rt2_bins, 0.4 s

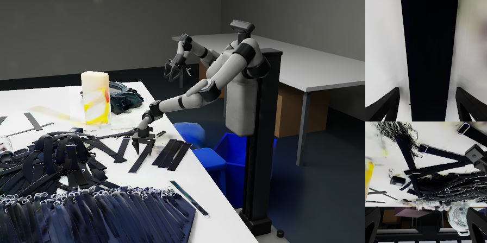R 278 -258 318, 57 0 -82, 4 100 3, 89. L 484 -37 14, 0 0 -100, -85 52 0, 57. Camera 951 1681 823, -34 -88 -34, -93 36 0

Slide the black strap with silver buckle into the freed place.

0 128 128 128 128 128 128 3 128 128 128 129 128 129 92
